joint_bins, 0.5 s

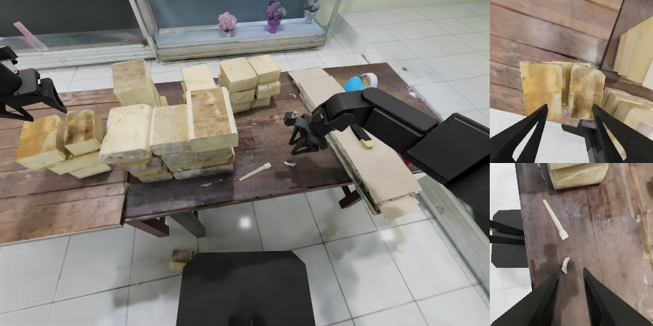R joints -46 35 57 -73 -48 59 53, 544 -145 76, -2 46 -89, 100 -1 -3, 36. L joints 93 -67 -111 85 108 38 -56, 562 494 206, 16 7 -98, 40 -92 0, 70. Torso joints 59. Base. Camera 215 25 545, 51 -3 -86, -2 -100 2

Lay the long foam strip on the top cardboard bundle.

118 97 138 142 162 175 101 84 120 117 137 190 127 167 185 217 128 128 128 128
